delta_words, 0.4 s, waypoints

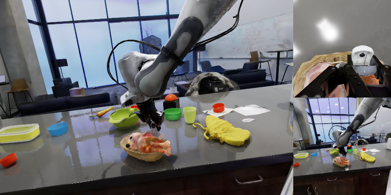R 4 321 687, 22 93 28, 81 -2 -58, 32. Camera 425, -3 25 97, 99 11 0

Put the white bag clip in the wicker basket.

R left 8 down 24 near 3 tipleft 1 close 32
